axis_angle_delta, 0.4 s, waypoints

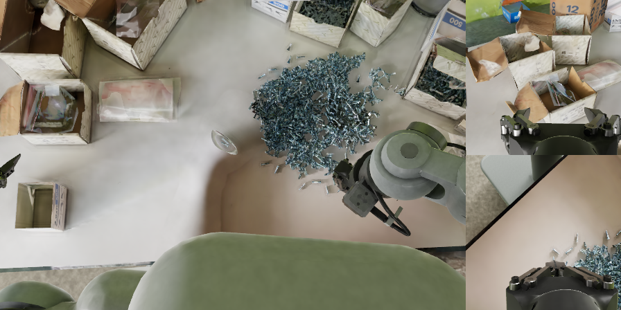R 263 -212 89, 3 5 -100, 56 82 6, 2. L 288 464 145, 75 -28 -61, -37 -93 -3, 89. Camera 107 -3 1021, 22 2 -98, 7 -100 0

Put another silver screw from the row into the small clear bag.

right position: 0.1 7.5 1.8; rotation: -0.15 -0.16 0.98 27.3; gripper: 0.0
